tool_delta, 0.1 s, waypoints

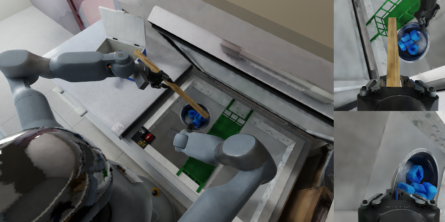R 148 996 426, 25 78 58, 25 -63 74, 9. L 22 734 552, 65 72 23, -65 69 -33, 30. Camera 883, 0 88 48, 100 0 0

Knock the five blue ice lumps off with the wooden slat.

R504515461499499502493 L488518502499494464470
